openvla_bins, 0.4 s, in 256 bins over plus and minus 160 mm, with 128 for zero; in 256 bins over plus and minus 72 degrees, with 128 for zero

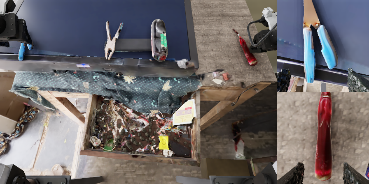R 451 -163 623, -2 15 99, 99 -16 5, 48. L -378 -157 517, -5 17 98, 99 -13 8, 68. Camera 557, 0 -44 -90

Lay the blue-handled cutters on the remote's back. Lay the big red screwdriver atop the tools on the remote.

128 128 147 128 127 127 129 127 127 145 128 128 128 186
